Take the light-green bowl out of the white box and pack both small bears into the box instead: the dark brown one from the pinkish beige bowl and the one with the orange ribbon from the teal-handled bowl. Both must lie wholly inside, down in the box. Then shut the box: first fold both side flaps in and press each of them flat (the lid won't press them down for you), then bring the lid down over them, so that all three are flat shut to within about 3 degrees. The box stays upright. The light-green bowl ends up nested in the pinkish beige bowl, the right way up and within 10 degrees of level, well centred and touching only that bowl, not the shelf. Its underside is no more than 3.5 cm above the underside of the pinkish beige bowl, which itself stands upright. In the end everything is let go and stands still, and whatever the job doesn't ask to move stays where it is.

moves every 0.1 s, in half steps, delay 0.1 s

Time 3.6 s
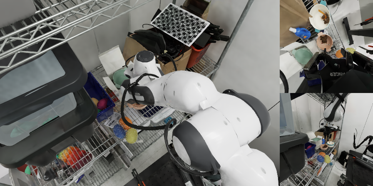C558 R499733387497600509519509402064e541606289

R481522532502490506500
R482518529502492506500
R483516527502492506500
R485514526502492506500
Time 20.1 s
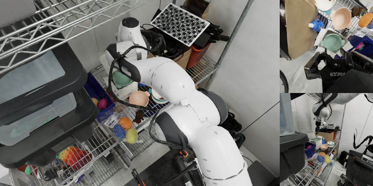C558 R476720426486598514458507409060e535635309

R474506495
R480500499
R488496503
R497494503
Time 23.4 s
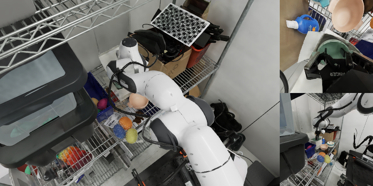C558 R474750425487599509460503409060e532654314

R487520521504500505500
R488514518506500504500
R487508516
R488506513
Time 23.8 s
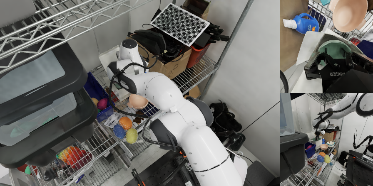C558 R474752425486599509460503409060e532656314

R488504513
R488504513
R489504511
R493502509
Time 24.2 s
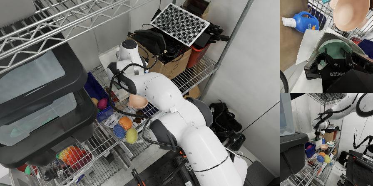C558 R473752426485598510460504409060e532657314

R499502507
R500502504
hold
hold
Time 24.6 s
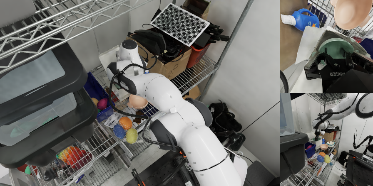C558 R472752427484598511460504409060e532658314

hold
hold
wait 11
R504500498499500498528
R504500498497500499528
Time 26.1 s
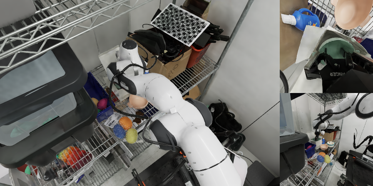C558 R472752427484598512460504409062e532659314

R502500499497500499525
R501500497498502501515
R503504497497502499507
R503504497497502499506
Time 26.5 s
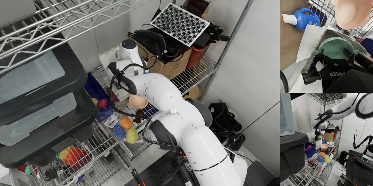C558 R472752428484598512460505408082e532659314

R503504497497502499506
R503504497497502499506
R503504497497502499506
R503504497497502499506
R503504497497502499506
R510504494497492499506
R518504491497482499506
R523504486497474499506
R530504483497468499506
R535504479497466499506
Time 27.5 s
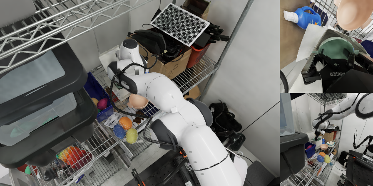C558 R472752428483598511466505406082e533659315

R539504473497464497506
R532504474497474497506
R527504476497482497506
R521504476498490496506
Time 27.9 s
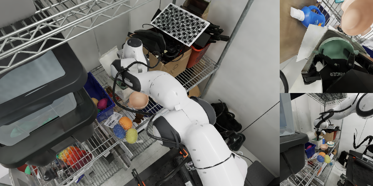C558 R475752427481598509479505402083e535657316

R517504478498492496505
R515476479498498496505
R515450479498502496505
R512422478497506497505
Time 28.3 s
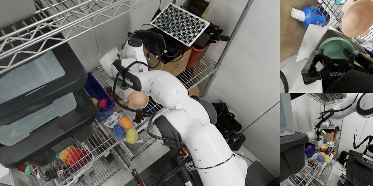C558 R476752427481598508481505402083e535656316

R511396480499510498505
R515386474497516497505
R522386463497520497505
R533410448494532496505
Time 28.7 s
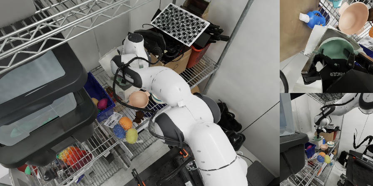C558 R476742427481598509477505403083e536648314

R544436434493542494505
R550456423493550494505
R555468419496556495505
R558472415497558497505
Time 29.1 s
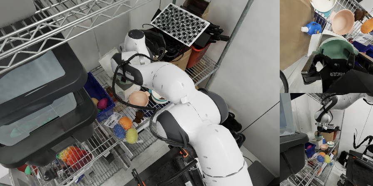C558 R481735422485598510460503409083e536636310

R561470412497558499505
R561466412496560502505
R560464410497560503505
R556466414497560503505
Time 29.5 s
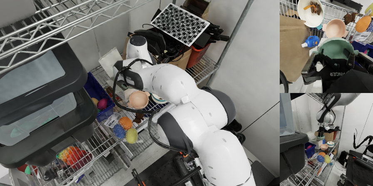C558 R487736415490599511440503420083e535626305

R552470416497560503505
R546484423498562505505
R540496429500562504505
R532516441500558506505
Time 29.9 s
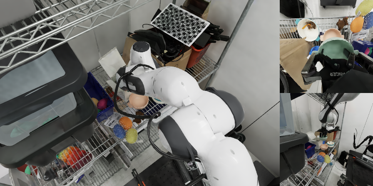C558 R495736405496599511418503443083e535618298

R522528454502552506505
R516532465502544506505
R511526478502538506505
R506522489504530505505
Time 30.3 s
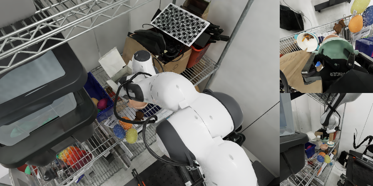C558 R499743399498599511408503462083e533617296

R502516495505526507505
R501510497504522505505
R501504497504520505505
R501500497504518505505
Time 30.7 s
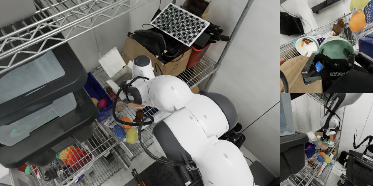C558 R499748398499599512404503471083e531619297

R500500500504518505505
R500500500504518505505
R500498500504514505505
R498492501504512505505
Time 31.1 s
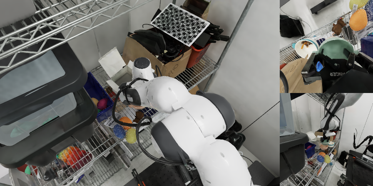C558 R499751398500599512403503476083e530620297

R498486501504510505505
R496482502504510505505
R496480502504508505505
R497480503504508505505
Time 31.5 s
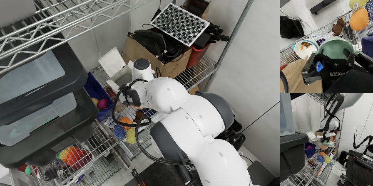C558 R499752398500599512403503478083e530621297

R498482501503506503505
R500486496501504502505
R501488493501502502505
R503492492499500503505
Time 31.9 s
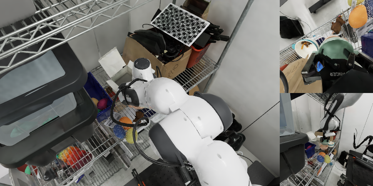C558 R499751399499599514402502480083e529621297

R503494492498500501505
R502496495498500501505
R501498497500500500505
R501500497500498500505
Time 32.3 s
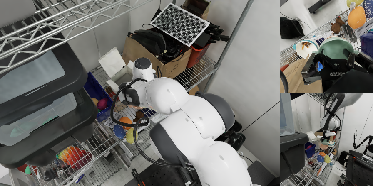C558 R499750398498599514402501481083e529620296

R500502500500498500505
R498502501500498500505
R498502501500498500505
R499502503500498500505
R499502503500498500505
R499502503500498500505
R499502503500498500505
R499502503500498500505
R499502503500500500505
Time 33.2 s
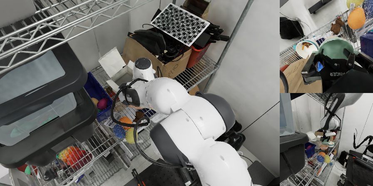C558 R499750397498599513402501481083e529619296

R499502503500500500505
R499502503500500500505
R497524508500500500505
R495546513500500500505
R495546515500500500505
R495556519500500500505
R492554523500500500505
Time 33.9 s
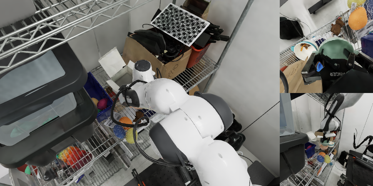C558 R499754397498599513402501480083e529621297

R490548523501500502505
R491544521503500501505
R492538518501502502505
R493534516501502502505
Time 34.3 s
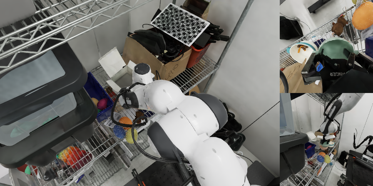C558 R499760398499599513402502480083e528625300

R493524514501502502505
R493524514501502502505
R492524512501502502505
R494526511501502502505
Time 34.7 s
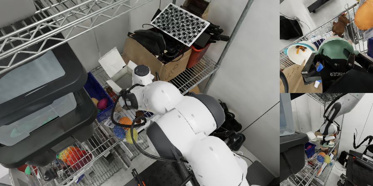C558 R499762398499599513402502480083e528627301

R494528511501502502505
R494522511499502503505
R494518511499502503505
R495512513501502502505
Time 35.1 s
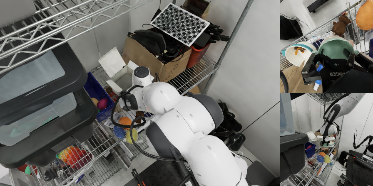C558 R499765398499599513402502480083e527629301

R495510513501502502505
R494508511501502502505
R494508511501502502505
R495508509501500502505
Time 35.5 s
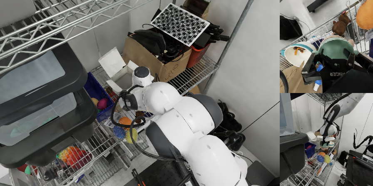C558 R499765399499599514402501481083e527630302

R499506507500500500505
R500504504500500500505
R501502502500500500505
R502502499498500501505
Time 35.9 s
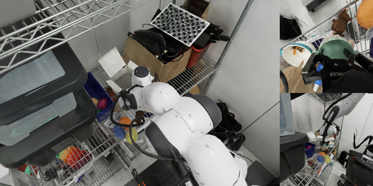C558 R498766400498599514402501481083e527631302

R501502497497500499505
R503502497497500499505
R502502495497500499505
R502502495497500499505
R502502495497500499505
R502502495497500499505
R502502495497500499505
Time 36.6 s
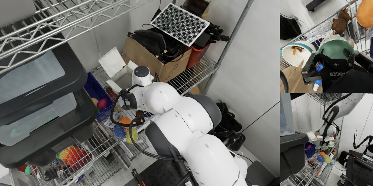C558 R498766400498599514402501481083e527631302

R503502497499500498505
R501502497500500500505
R501502497500500500505
R501502497500500500505
R501502497500500500505
R501502497500500500505
R501502497500500500505
R501502497500500500477
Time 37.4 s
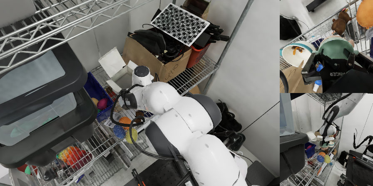C558 R498766400498599513402501481083e527631302

R501502497500500500477
R501502497500500500477
R500498500502500499486
R498494501
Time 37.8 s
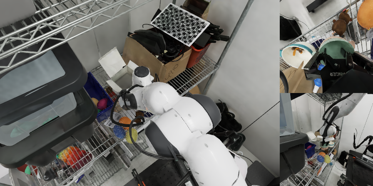C558 R498767399498599513402501481062e527631303

R498494501
R498494501
R498494501
R498494501
R498494501
R498494501
R499494503
R501496502
R503496501
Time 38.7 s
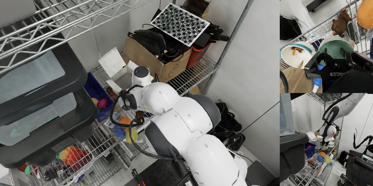C558 R498767400498599513402501481060e527631302

R504496500
R504496498
R504496498
R504498498
R504498498
hold
R500462496
R500428494
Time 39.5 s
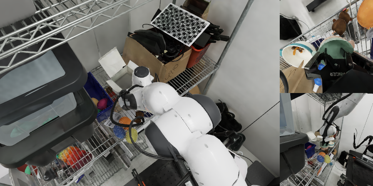C558 R498766400498599514402501481060e527630302

R499402483498502501500
R502390467496506502500
R503418434494520502500
R505450407492536501500
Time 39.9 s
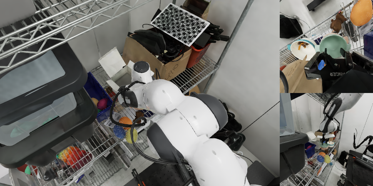C558 R498754400498599516402501483060e528623298

R505480418492530501500
R503498412494532500507
R503504412494538502507
R503502429497534503505
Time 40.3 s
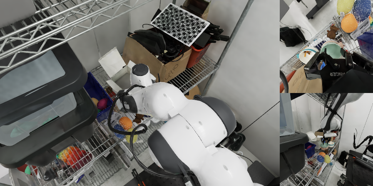C558 R498750388500599513400500499064e527615290

R499514434499532503500
R496526439500534504500
R497554460500526504500
R496570480500516504500
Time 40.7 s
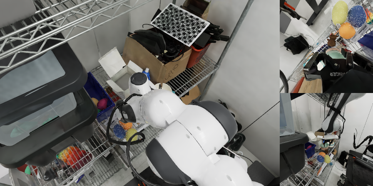C558 R499752378503599512401501513067e526612286

R496564500502508504500
R492566512502506504500
R490564517
R487558521500504504500
